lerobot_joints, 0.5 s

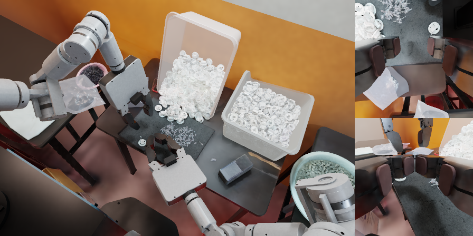R joints -29 74 -49 -92 112 -56 -39, 421 52 73, 52 83 -20, 84 -54 -7, 12. L joints -134 -96 139 -106 -42 124 26, 460 130 89, 3 -16 -99, -98 20 -6, 69. Camera 75 -252 932, 47 26 -85, 49 -87 0
{"right_j1.pos": -29.4, "right_j2.pos": 73.7, "right_j3.pos": -48.9, "right_j4.pos": -92.4, "right_j5.pos": 111.9, "right_j6.pos": -56.3, "right_j7.pos": -38.7, "right_grip.pos": 12, "left_j1.pos": -133.7, "left_j2.pos": -96.1, "left_j3.pos": 139.2, "left_j4.pos": -105.6, "left_j5.pos": -42.2, "left_j6.pos": 123.9, "left_j7.pos": 26.3, "left_grip.pos": 67}

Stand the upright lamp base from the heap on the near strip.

{"right_j1.pos": -20.3, "right_j2.pos": 62.8, "right_j3.pos": -55.9, "right_j4.pos": -93.3, "right_j5.pos": 101.8, "right_j6.pos": -56.1, "right_j7.pos": -25.7, "right_grip.pos": 11, "left_j1.pos": -131.7, "left_j2.pos": -100.2, "left_j3.pos": 143.2, "left_j4.pos": -105.4, "left_j5.pos": -29.4, "left_j6.pos": 117.5, "left_j7.pos": 1.5, "left_grip.pos": 67}
